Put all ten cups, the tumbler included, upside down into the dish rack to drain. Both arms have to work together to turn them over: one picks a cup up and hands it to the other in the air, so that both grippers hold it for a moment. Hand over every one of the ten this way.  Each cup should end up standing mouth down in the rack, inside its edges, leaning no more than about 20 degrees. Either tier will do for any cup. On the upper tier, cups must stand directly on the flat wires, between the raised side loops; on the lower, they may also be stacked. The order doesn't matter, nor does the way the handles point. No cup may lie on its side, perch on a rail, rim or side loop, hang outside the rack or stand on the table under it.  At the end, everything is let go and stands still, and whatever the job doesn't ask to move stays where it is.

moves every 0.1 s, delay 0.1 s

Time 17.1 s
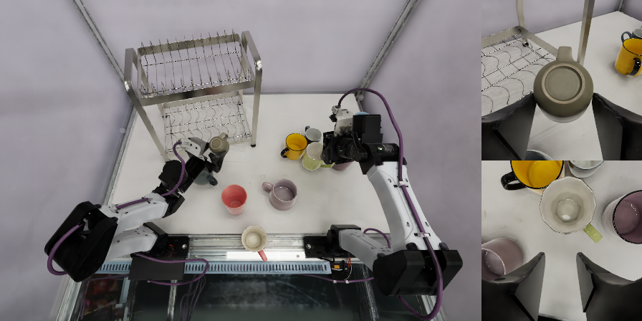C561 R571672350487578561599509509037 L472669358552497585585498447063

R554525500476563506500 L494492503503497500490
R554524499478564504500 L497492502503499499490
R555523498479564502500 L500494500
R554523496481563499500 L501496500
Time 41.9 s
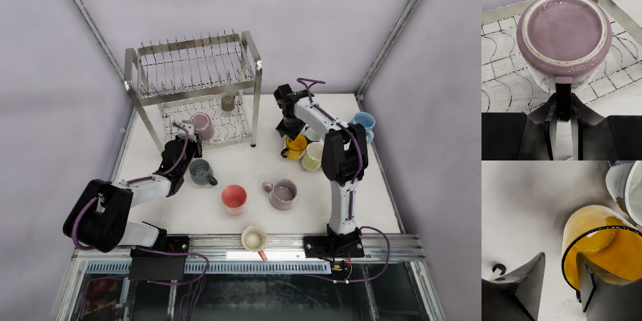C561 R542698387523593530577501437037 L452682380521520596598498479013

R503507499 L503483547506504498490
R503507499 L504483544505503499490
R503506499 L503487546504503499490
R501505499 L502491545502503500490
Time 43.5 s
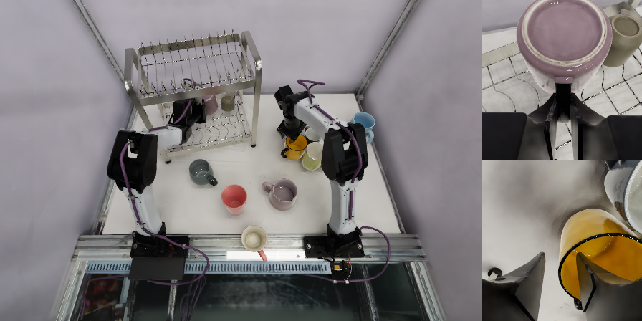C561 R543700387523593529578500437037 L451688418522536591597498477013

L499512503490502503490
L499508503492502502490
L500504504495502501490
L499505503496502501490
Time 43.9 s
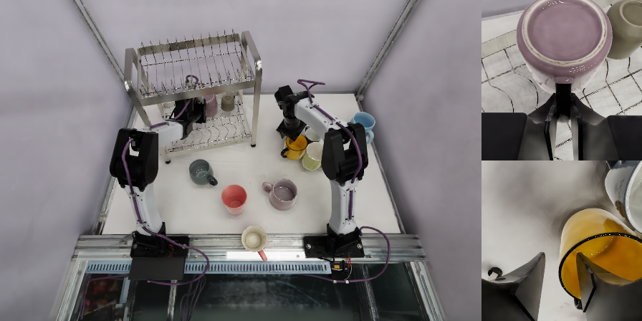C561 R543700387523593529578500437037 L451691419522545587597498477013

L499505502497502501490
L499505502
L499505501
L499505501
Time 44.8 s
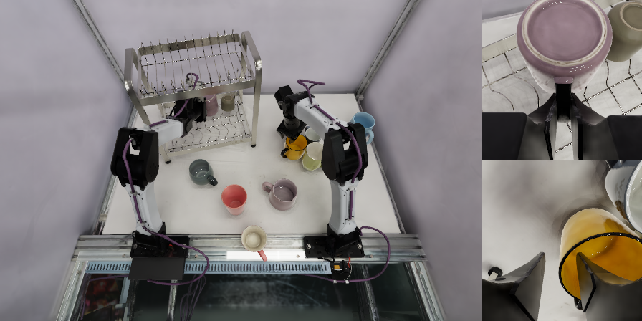C561 R543700387523593529578500437037 L451691420523546586597498475013

L500505498
L500505498
L500505497
L499505498
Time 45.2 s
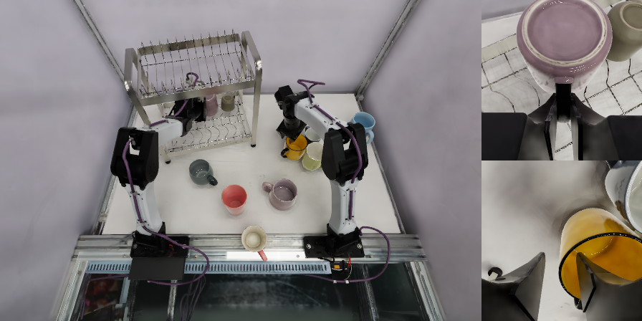C561 R543700386523593528578500437037 L451691420523546586597498475013

L500505498
L500505498
L500505498
L500505498
L500505498
L500505498
L500505498
L499505498
L500505498
L499504498
L500504498
L499504498
L500500498
L500496499
L498490499500500500490
L497484500
L492484501500500499490
L488484501
L488485501502499498490
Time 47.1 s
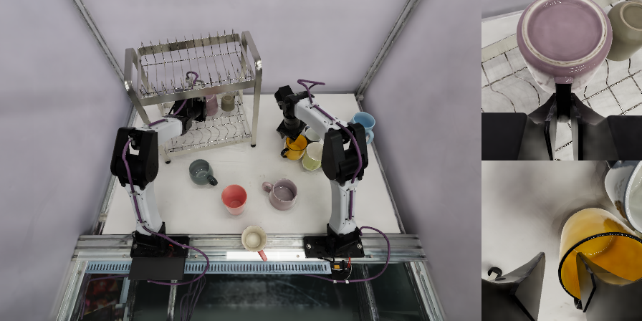C561 R543700386523593528578500437037 L451691420524547585597497475013

L490485501
L492487501502498500490
L493489501503498500490
L492492501503498500490
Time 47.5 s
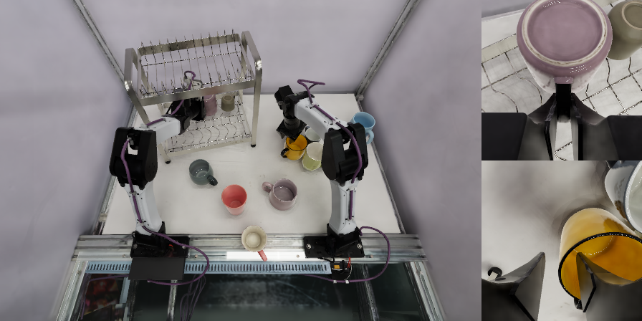C561 R543700386523593528578500437037 L450691420525548584596496473013

L492495501503498500490
L492498501503497500490
L492500501503497500490
L493503501503497500490
L493505501502497501490
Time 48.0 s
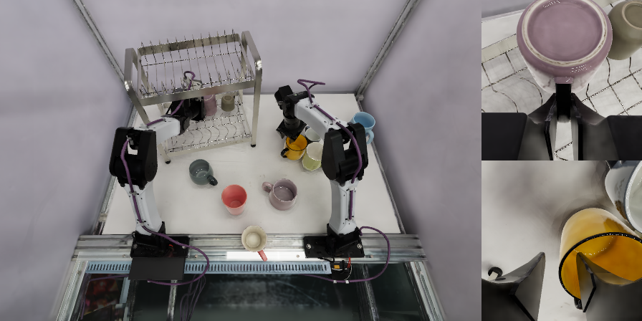C561 R543700387523593529578500437037 L450691420526547584596496473013

L493505501502497501490
L493505501501497501490
L493504500
L493504499
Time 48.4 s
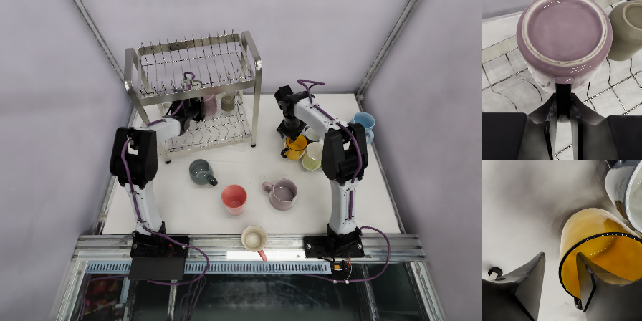C561 R543700387523593529578500437037 L450691420526546585596496473013

L493504499
L493504499
L494504499
L494503499
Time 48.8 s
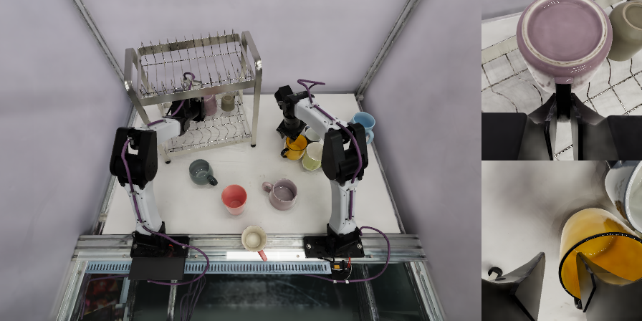C561 R543700387523593529578500437037 L450691420526545585596496473013

L494503499
L495503499
L495503499
L495502499
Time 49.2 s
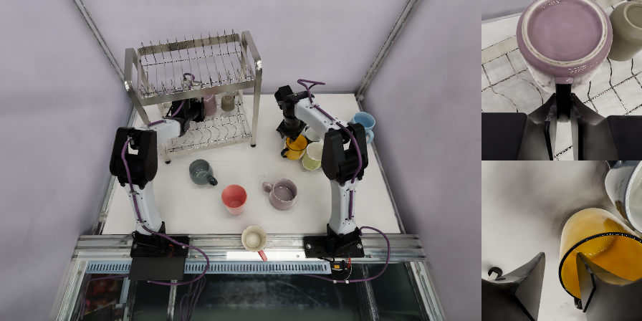C561 R543700387523593529578500437037 L450692420525545586596496474013

L497502499
L498502499
L499501499
hold
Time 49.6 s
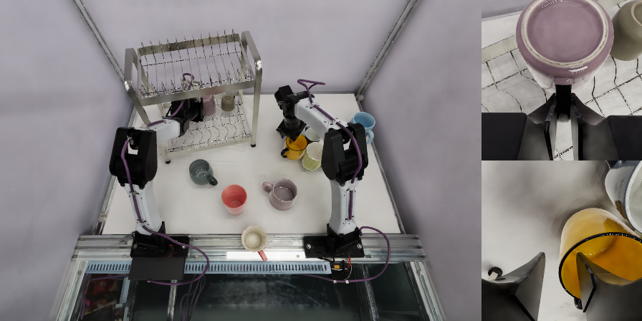C561 R543700387523593529578500437037 L448692420524545586597496475013

hold
R500500500500500500462 L501500499500501500524
R500500500500500500462 L501500499500501500524
R500500500500500500476 L501500499500501500522
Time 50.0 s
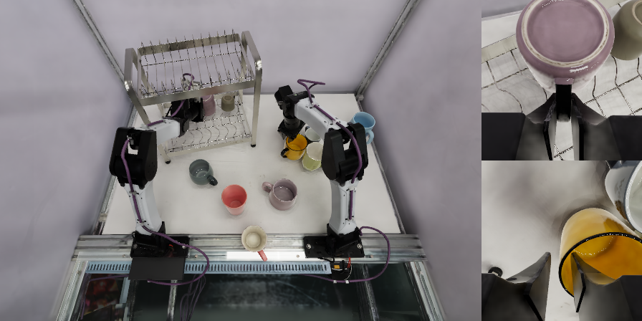C561 R543700386523593528578500437015 L448693420522547585597497476024

R500500500500500500494 L506492504504502499500
R500500500500500500494 L509486506506503498500
R500500500500500500494 L510485507506503498500
L509486507506503498500
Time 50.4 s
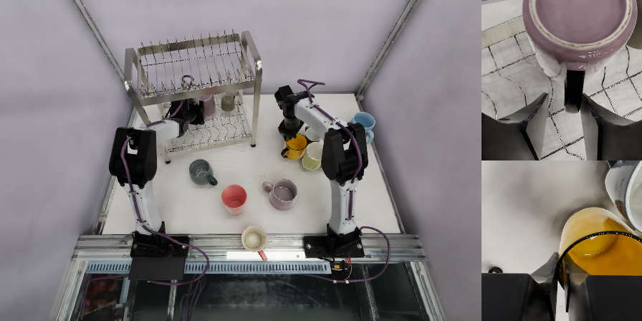C561 R543700386523593528577500437006 L446696419520550584598497478035

R500494500 L508484504506503498500
R500488500 L505483502506502498500
R498470499502500501494 L500480490510501497500
R497454497504500503494 L497477479514501496500
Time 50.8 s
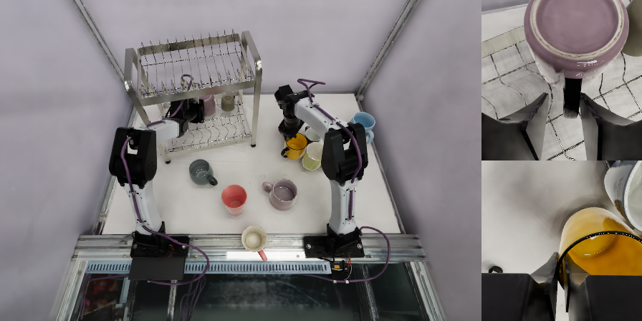C561 R543698387523593528577500437006 L446694420521546586597497478035

R490437489511501508494 L497472460519501495500
R485423481517502514494 L501458455525501493500
R477411470526502522494 L507449447526501494500
R469405465532502529494 L511446442524500494500
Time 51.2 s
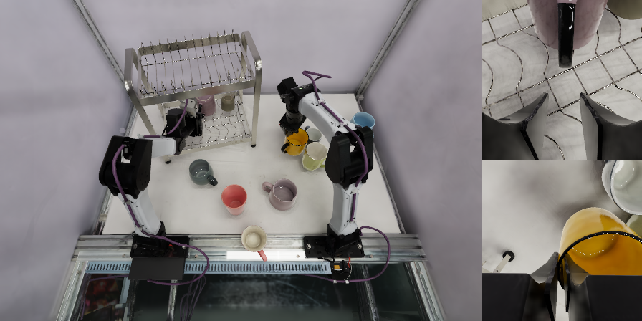C561 R542686384518592534576509436006 L444697404522540589597497477035

R460411463537501536494 L516449437521499494500
R454418469539500541494 L517455433518498494500
R450425473538498546494 L513462432515497494500
R447425476538496549494 L509468431512496494500
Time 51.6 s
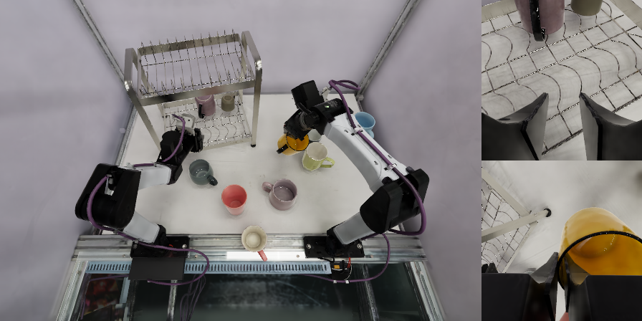C561 R534663368493580560568547444006 L450686382527524593596499473035

R445421478538493553494 L511466439506498487500
R444415476539491555494 L514465447499500480500
R445411475538488556494 L519464460486504469525
R448406474537486556494 L524471465474509462525
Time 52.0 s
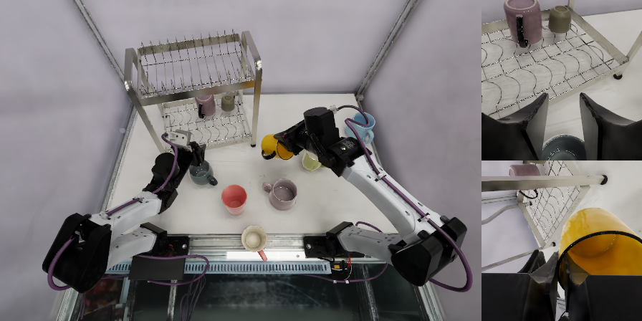C561 R522653357463554576544582463006 L456671363532507595595489469039

R458412480532487549494 L531475469464513458517
R468418484528489541494 L538471469460517455500
R481429490523493531494 L539469467457517455500
R490439492519495524494 L538468464454517455500
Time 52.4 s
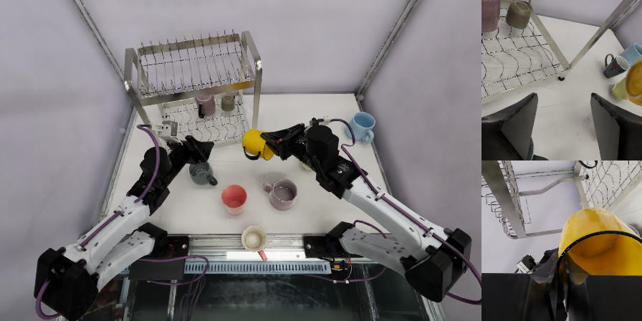C561 R511642351443524579516597482006 L464657355546512588578448466060

R495448493516496518494 L539464463452516456500
R497455493514497515494 L538461462450516458500
R498460492512497513494 L536461464449514461500
R498462492512497513494 L535462464448514464500
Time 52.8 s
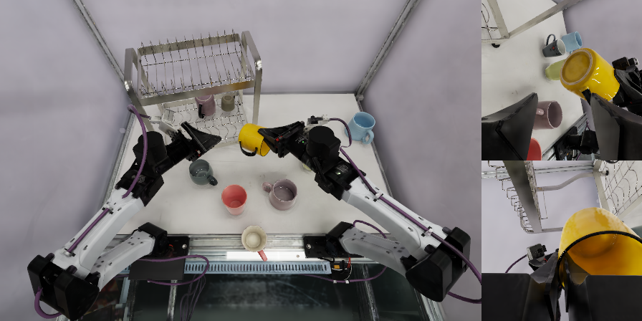C561 R509637351441516579509599487006 L476642347567520571540409488060

R499463493512497512494 L528470469456511471500
R498467495511498510494 L523477474464510478500
R498473498509499508494 L513488481475506487500
R499479500507500506494 L507493488484504492500
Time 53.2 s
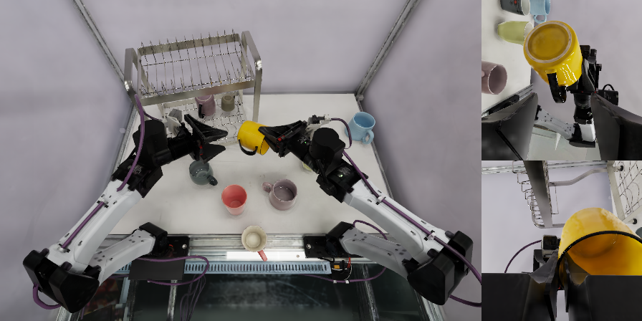C561 R509633350439508579503600492006 L483635341577523559518403515060

R500485501506500504494 L504494491491502496500
R500490501504500503494 L503494493494502498500
R500494501 L503495493496502499500
L502494494497502499500
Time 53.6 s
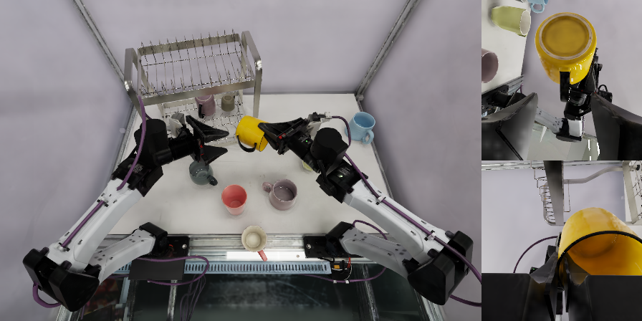C561 R509628349438501578498600497006 L484635340579525556514404524060

R501502502 L502495495
R501504502 L501497497
R500504501 L501499498
R499504500
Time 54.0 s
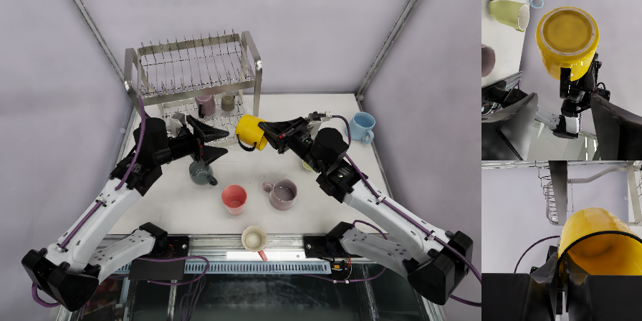C561 R509627349438500578497600498006 L484634339580526554513404526060

R499503500
R500503501
R501503501
R500503501
R500503501
R500502500
R500502501
R500502501
R500502501
R500502501
R499502500
hold
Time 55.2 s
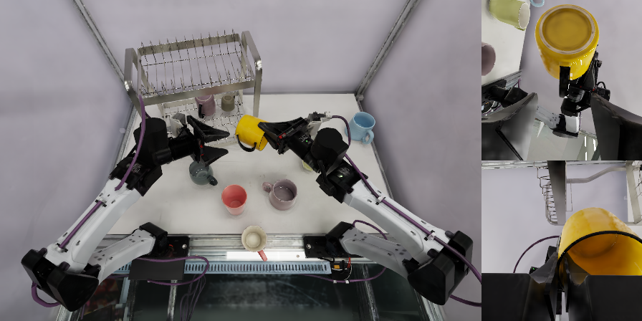C561 R509628349438500578497600498006 L484634338580526554514404526060

hold
hold
hold
hold
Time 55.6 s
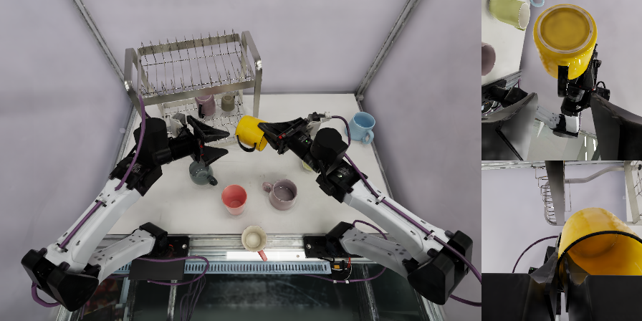C561 R509628349438501578498600497006 L484634338580526554514404526060

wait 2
L502503503503498498500
L505506506506496495500
L516509507506495495500
L523515508503495495500
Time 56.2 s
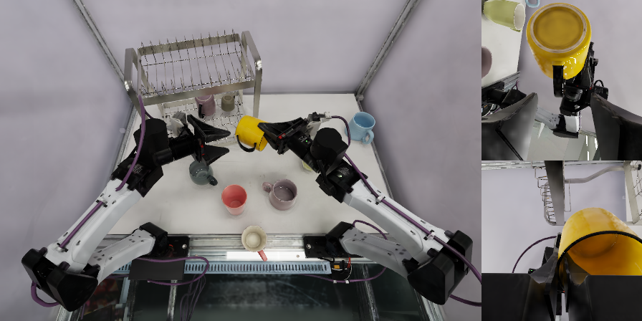C561 R509628349438501578498600497006 L486633338581522555512403522060

L521510510501495496500
L517510513500495497500
L513511514499494499500
L513512512498495500500
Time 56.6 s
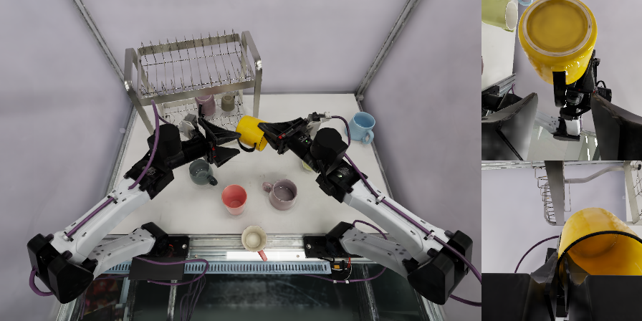C561 R509628349438501578498600497006 L493634339582518555508402519060

L512512509498496500500
L509509509498496500500
L507506508499496499500
L505504507499496499500
